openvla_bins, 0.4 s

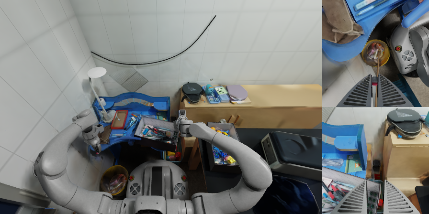R 139 116 1035, 2 2 100, 100 0 -2, 38. L -459 323 985, -3 77 64, 90 29 -31, 13. Camera 1041, -2 -69 -73

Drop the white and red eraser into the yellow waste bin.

128 128 128 128 128 128 85 128 128 128 127 128 128 86
